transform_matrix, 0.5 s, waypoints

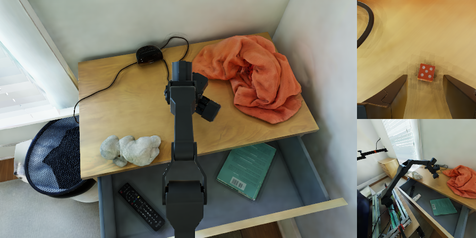R 597 -85 30, 45 -34 -82, -61 -79 -1, 31. Camera 155 2 753, 46 -2 -89, -6 -100 0
matrix: 0.652 -0.607 0.454 0.597 -0.504 -0.794 -0.339 -0.085 0.567 -0.008 -0.824 0.030; gripper: 0.031

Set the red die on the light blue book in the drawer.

matrix: 0.650 -0.608 0.456 0.603 -0.504 -0.794 -0.341 -0.091 0.569 -0.008 -0.822 0.018; gripper: 0.001
